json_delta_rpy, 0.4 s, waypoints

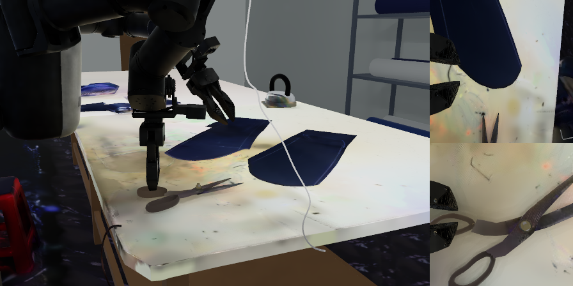R 241 -143 15, -3 -1 -100, -33 -94 1, 17. L 501 -7 143, 36 -55 -75, -91 -37 -17, 23. Camera 10 -1135 397, 36 90 -26, 93 -37 0

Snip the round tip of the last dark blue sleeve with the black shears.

{"right": {"position": {"x": -0.2, "y": 0.7, "z": 23.4}, "rotation": {"roll": 0.1, "pitch": 0.0, "yaw": 0.1}, "grip": 0.19}, "left": {"rotation": {"roll": 0.0, "pitch": 0.0, "yaw": 0.1}}}
